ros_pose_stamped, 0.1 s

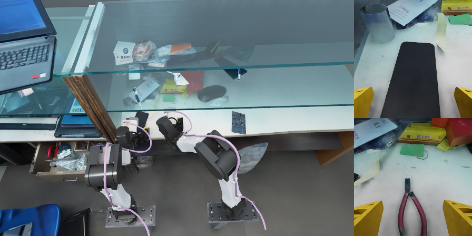R 436 34 59, 88 3 -48, 4 -100 1, 69. L 412 213 32, 89 -12 -44, -13 -99 1, 93. Camera -132 -1 956, 54 0 -84, -4 -100 -3
right_pose: {position: {x: 0.4357, y: 0.0342, z: 0.0594}, orientation: {x: -0.859, y: -0.021, z: -0.512, w: 0.007}}
right_gripper: {position: 0.0685}
left_pose: {position: {x: 0.4122, y: 0.2130, z: 0.0324}, orientation: {x: 0.848, y: -0.052, z: 0.526, w: 0.038}}
left_gripper: {position: 0.0930}

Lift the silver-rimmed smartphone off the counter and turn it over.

right_pose: {position: {x: 0.4357, y: 0.0342, z: 0.0594}, orientation: {x: -0.859, y: -0.021, z: -0.511, w: 0.008}}
right_gripper: {position: 0.0696}
left_pose: {position: {x: 0.4221, y: 0.2120, z: 0.0310}, orientation: {x: 0.846, y: -0.053, z: 0.528, w: 0.041}}
